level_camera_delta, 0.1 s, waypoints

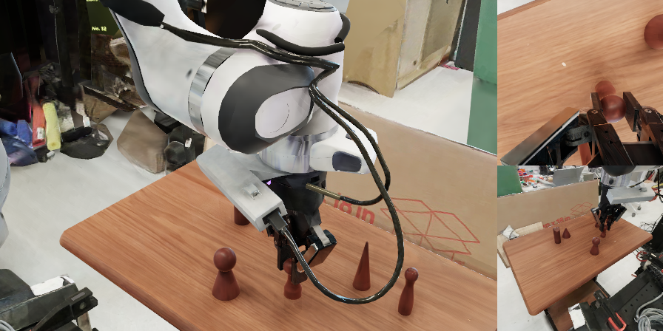R 56 516 595, 1 100 1, -52 0 86, 28. Camera 580, 0 52 85, 100 0 0

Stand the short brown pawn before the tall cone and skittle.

R496487495500499501473
